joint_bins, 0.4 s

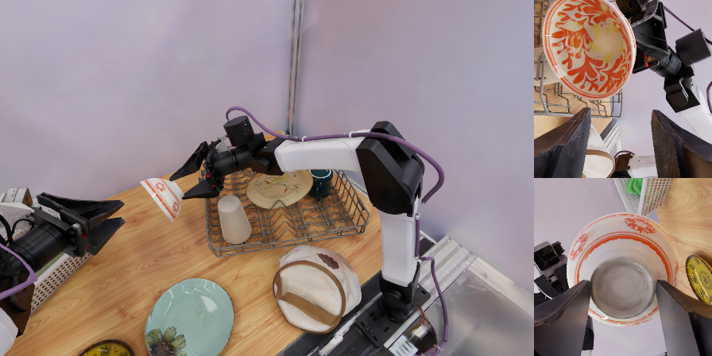R joints 20 108 82 3 -37 85, 447 -6 234, 49 81 -33, -31 -19 -93, 49. L joints -2 86 63 9 51 -63, 394 140 284, 58 -80 -17, -11 -28 95, 45. Camera -47 89 684, 60 -41 -68, -57 -82 0

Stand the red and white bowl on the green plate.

129 128 127 130 128 131 26 128 128 127 130 128 127 140
